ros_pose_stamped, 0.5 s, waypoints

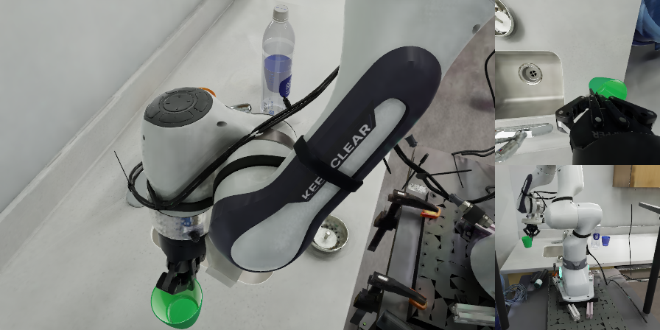R 507 266 115, 1 14 -99, 1 99 14, 3. Camera 319 475 733, 24 -58 -77, -92 -39 0
pose: {position: {x: 0.5073, y: 0.2662, z: 0.1149}, orientation: {x: 0.006, y: 0.998, z: 0.068, w: 0.006}}
gripper: {position: 0.0035}

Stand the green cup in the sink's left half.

pose: {position: {x: 0.5054, y: 0.1286, z: 0.0978}, orientation: {x: 0.005, y: 0.998, z: 0.070, w: 0.002}}
gripper: {position: 0.0000}
